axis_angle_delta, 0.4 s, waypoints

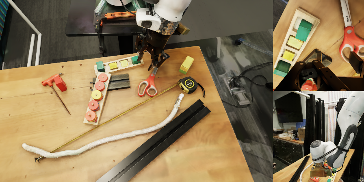R 464 133 81, 16 -26 -95, 70 71 -8, 50. Camera 864 103 642, -45 0 -89, -2 100 1

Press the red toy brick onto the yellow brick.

position: 3.1 -18.0 -0.2; rotation: -0.52 -0.59 -0.61 20.3
